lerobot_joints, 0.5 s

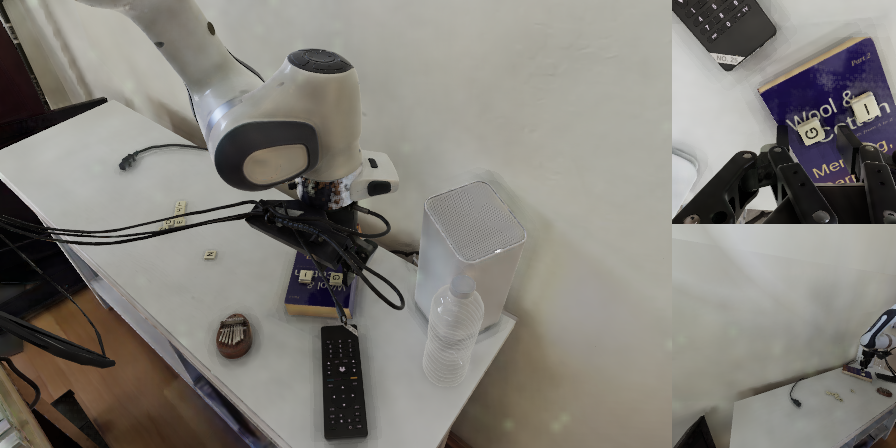R joints -35 46 3 -113 -8 159 -32, 498 -304 58, 0 0 -100, -11 99 0, 41. Camera 181 -616 595, 52 50 -70, 66 -75 -5
{"j1.pos": -35.2, "j2.pos": 45.8, "j3.pos": 3.1, "j4.pos": -113.2, "j5.pos": -7.6, "j6.pos": 159.3, "j7.pos": -31.9, "grip.pos": 49}

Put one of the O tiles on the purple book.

{"j1.pos": -24.9, "j2.pos": 34.9, "j3.pos": 2.4, "j4.pos": -133.4, "j5.pos": -8.4, "j6.pos": 168.7, "j7.pos": -26.1, "grip.pos": 49}
